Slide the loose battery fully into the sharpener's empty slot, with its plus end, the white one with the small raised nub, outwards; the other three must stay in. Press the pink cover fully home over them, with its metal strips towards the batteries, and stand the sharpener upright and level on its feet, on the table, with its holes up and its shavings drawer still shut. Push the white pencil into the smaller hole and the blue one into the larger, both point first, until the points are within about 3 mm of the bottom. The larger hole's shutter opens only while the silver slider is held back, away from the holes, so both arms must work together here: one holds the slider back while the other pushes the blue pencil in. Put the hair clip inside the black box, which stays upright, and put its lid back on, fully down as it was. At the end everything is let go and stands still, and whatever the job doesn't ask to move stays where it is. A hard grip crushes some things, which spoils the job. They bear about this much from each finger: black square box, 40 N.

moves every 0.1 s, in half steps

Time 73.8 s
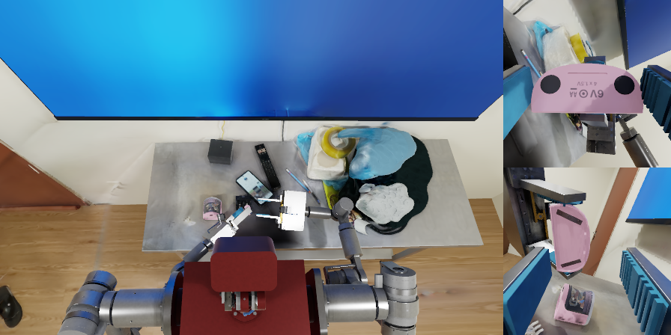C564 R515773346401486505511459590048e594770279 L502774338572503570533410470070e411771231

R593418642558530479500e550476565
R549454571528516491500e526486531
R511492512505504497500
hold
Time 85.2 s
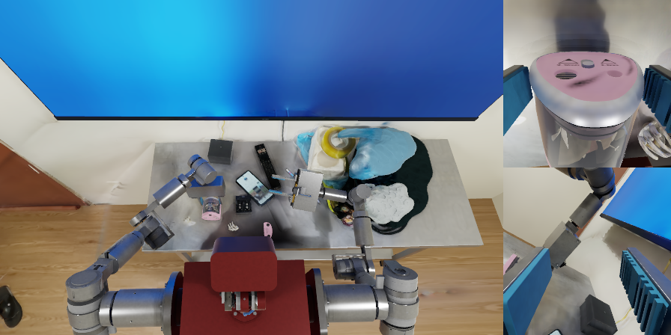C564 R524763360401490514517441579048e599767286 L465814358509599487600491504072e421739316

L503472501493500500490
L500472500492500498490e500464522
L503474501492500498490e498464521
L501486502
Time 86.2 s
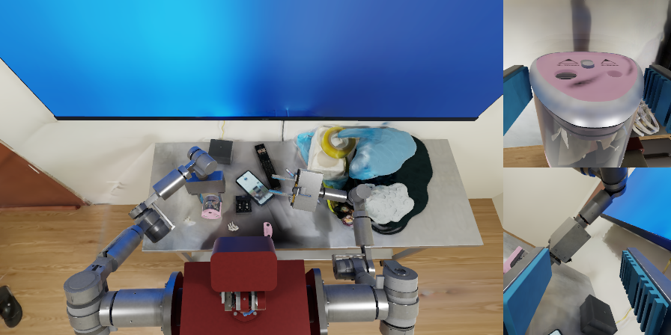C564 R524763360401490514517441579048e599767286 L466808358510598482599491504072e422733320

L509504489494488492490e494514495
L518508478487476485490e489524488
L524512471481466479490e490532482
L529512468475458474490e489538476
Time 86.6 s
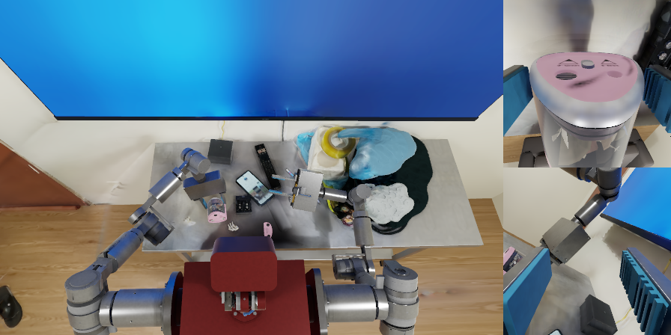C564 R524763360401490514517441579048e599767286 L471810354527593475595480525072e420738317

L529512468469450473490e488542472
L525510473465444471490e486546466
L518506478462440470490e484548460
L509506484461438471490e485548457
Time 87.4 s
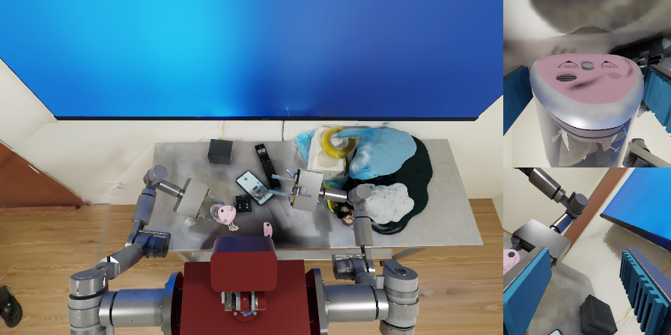C564 R524763360401490514517441579048e599767286 L473813348579558481531488594072e415756300

L474510501475460485490e494526463
L477510501480472489490e495518475
L484506501488484494490e496508488
L496500501496494498490e500504493
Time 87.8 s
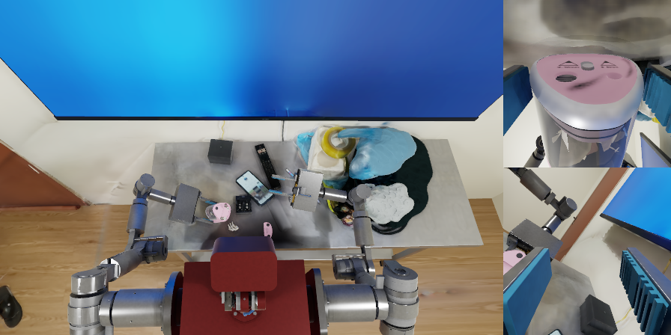C564 R524763360401490514517441579048e599767286 L468816347585551489513498599072e414759295

hold
hold
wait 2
L500508500e498500501
L498524501e496496505
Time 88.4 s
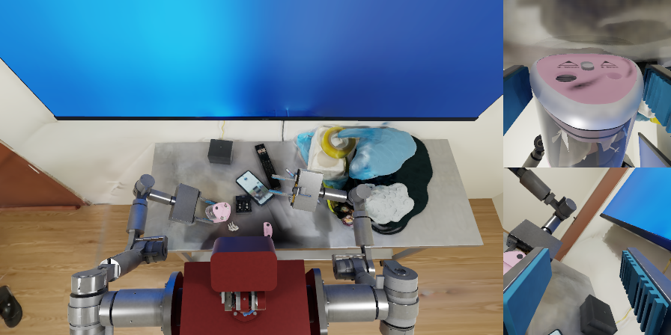C564 R524763360401490514517441579048e599767286 L469817347585551490513499599072e413759295

L498526501e495496506
L498512501e498500501
L497504499
hold
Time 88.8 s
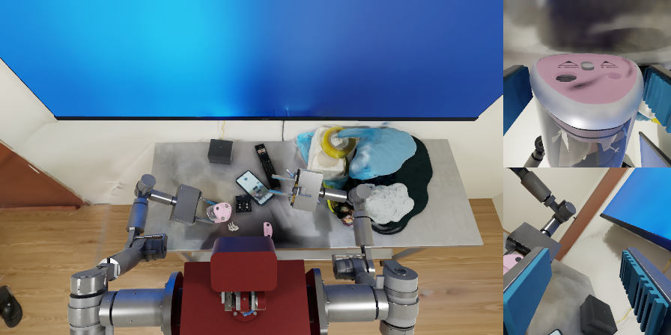C564 R524763360401490514517441579048e599767286 L469818348586550490513498599072e413758297

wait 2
R494506495501496497500e499498506
R476518480503490491500e497496509
R457534459505480479500e494494512
R444552439507472468500e488492518
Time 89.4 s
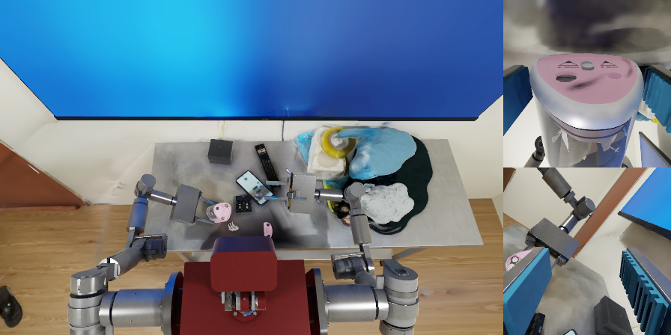C564 R518770353400502503501438579048e598766288 L469818348586550490513498599072e413758297

R439568423509464460500e485490520
R444584412513460452500e483488524
R456596409519458446500e480486524
R476604412521456442500e477484526
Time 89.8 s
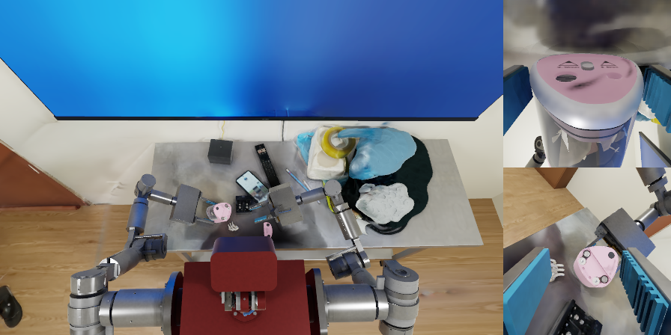C564 R507788335411539476456439566048e595764293 L469818348586550490513498599072e413758297

R498604423526456439500e474482530
R518600441532458437500e473480528
R534592462534460437500e470480528
R546578483536462439500e469480526
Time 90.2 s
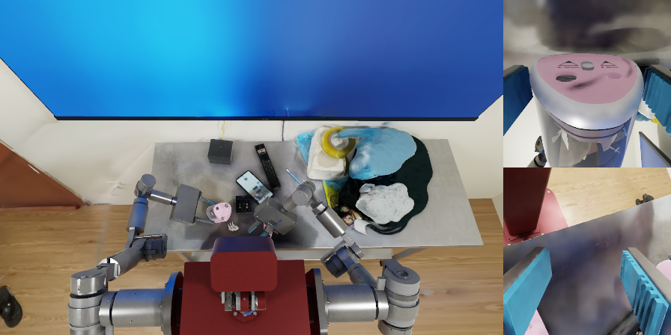C564 R512809324449580468415459533048e589760298 L469818348586550490513498599072e413758297

R551560504539468444500e472480522
R550544519541472450500e474482518
R545528527538474457500e475482517
R537512533535480463500e479484515
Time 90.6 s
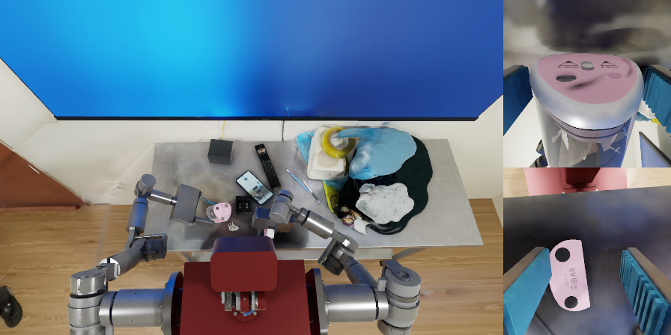C564 R522817327486598487401487507048e584756302 L469818348586550490513498599072e413758297

R529504531531484471500e481488511
R519500524522488480500e486490507
R510498515512494489500e491494504
R505498507505498497500e497498502
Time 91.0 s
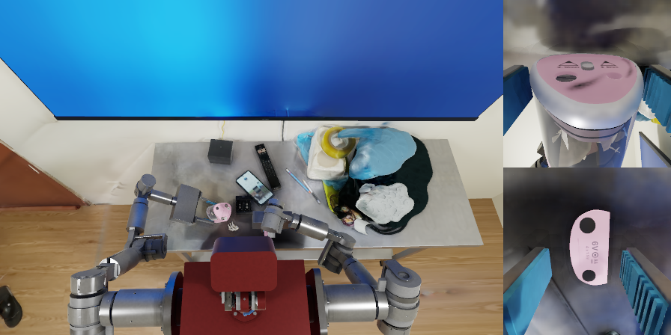C564 R525817332499600500400499499048e581754304 L469818348586550490513498599072e413758297

hold
hold
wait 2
R498512501499496498500
R498524504499492498500
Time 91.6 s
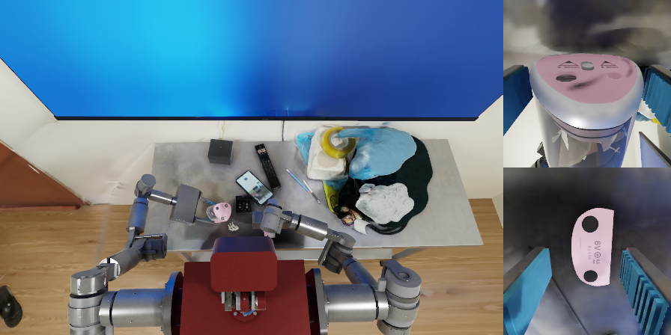C564 R526819332500600500400500497048e581754304 L469818348586550490513498599072e413758297

R497518502
R498516501
R498520501500498500500
R498520501e507496507
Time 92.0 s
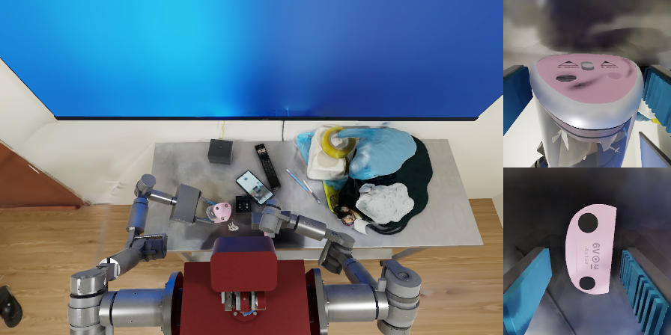C564 R525823332500600500400500494048e581754304 L469818348586550490513498599072e413758297

R500516500e508494509
R503512501
R500510500
R500506500
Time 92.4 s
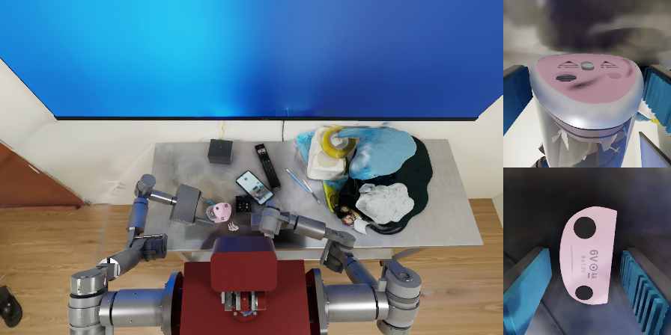C564 R525825333500600500400500494048e581754304 L469818348586550490513498599072e413758297

hold
R500500500501500502495
R500500500501500502495
R500502500500500500490
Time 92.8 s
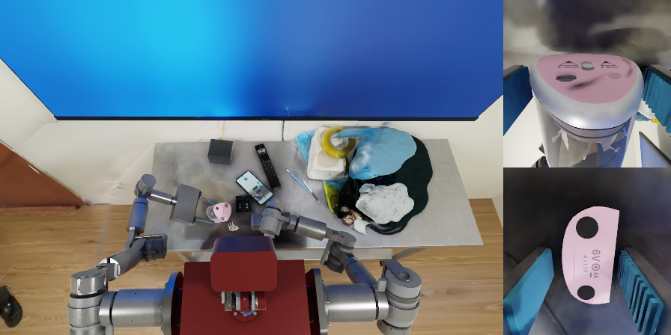C564 R525825333500600501400500495043e582754304 L469818348586550490513498599072e413758297

R498502501498500501490
R497500499498500501490
R499498498500500500490
R501498494500498500490
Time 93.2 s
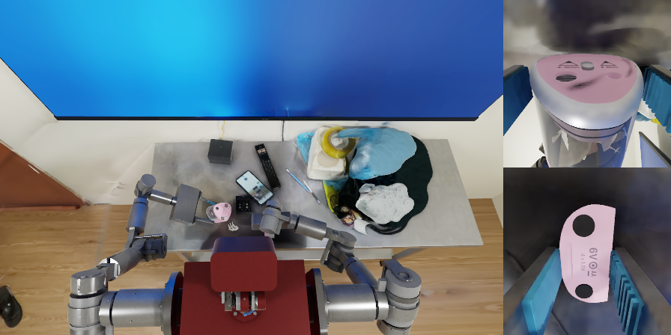C564 R525824333499600500400499494033e582754304 L469818348586550490513498599072e413758297

R502496499500498500490
R500500500500500500495
R500500500500500500495
R500488500500500500495
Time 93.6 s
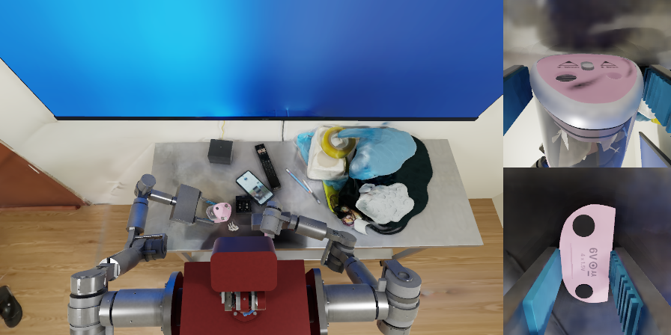C564 R525824332500600500400500494032e582754305 L469818348586550490513498599072e413758297

R500476500500500500505
R500472500
R500472500
R500472500e505484518
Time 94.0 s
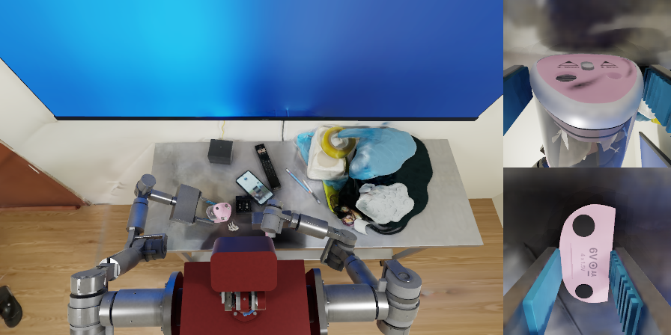C564 R525818332500600500400500494032e582753306 L469818348586550490513498599072e413758297

R500472500e504484519
R501484502
hold
hold
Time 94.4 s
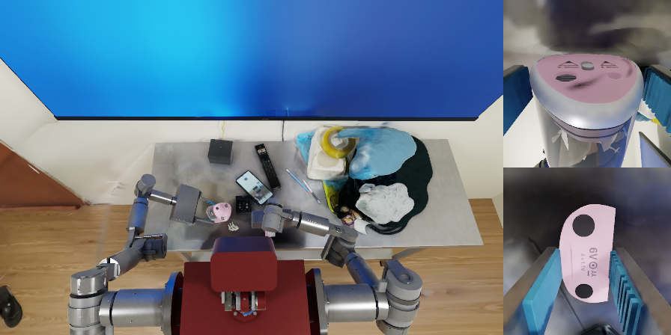C564 R525816332500600500400500494032e583751308 L469818348586550490513498599072e413758297

hold
R491502501499502503500e500500500
R464500511502508513500e500500500
R430496522507516527500e503500501
R407490530506520537500e503500501
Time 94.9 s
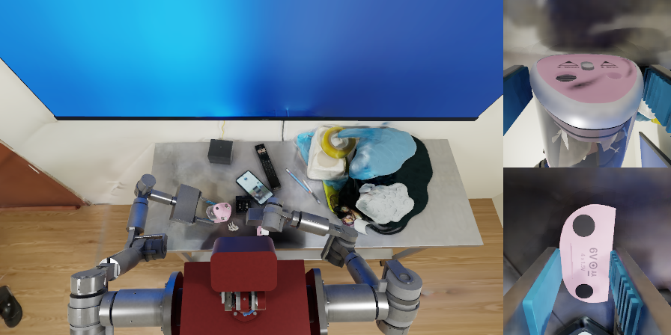C564 R514815335486599503401486502032e583751308 L469818348586550490513498599072e413758297

R393478535505522543500e501498502
R388466538505524545500e501498502
R395458538505522545500e503498501
R409456534504520541500e504500502
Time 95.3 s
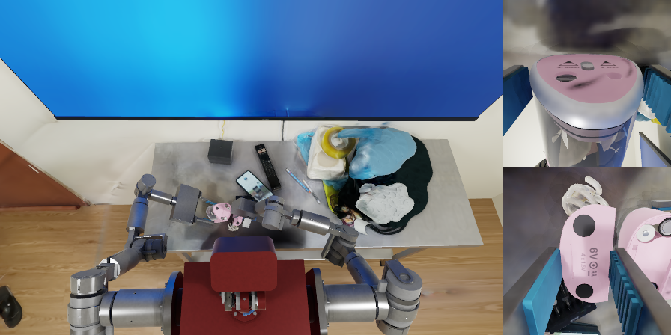C564 R492808343455589511413454517032e583751308 L469818348586550490513498599072e413758297

R431462526500516532500e501500502
R460474516501508519500e500500500
R486490507500502507500e502500499
R498498501
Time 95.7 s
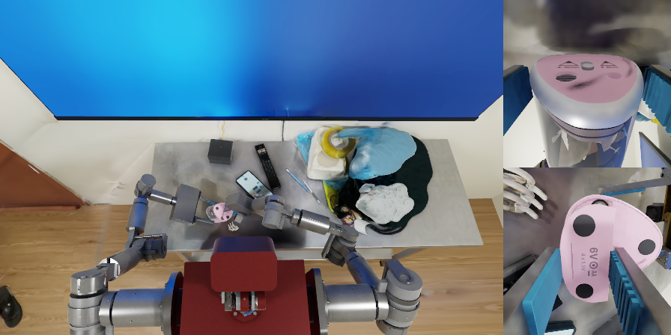C564 R485804346446583515420444522032e583751308 L469818348586550490513498599072e413758297

hold
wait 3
R497502499501500502490
R494504499504498502490
R493504497
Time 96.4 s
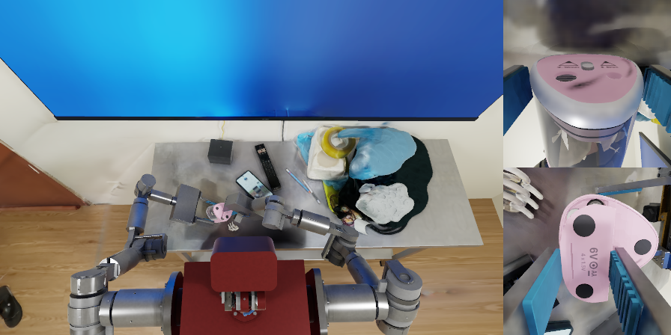C564 R484803346445582515421443521032e583751308 L469818348586550490513498599072e413758297

R496504498501498502490
R496502498502498503490
R494504499
R496506501e501492509
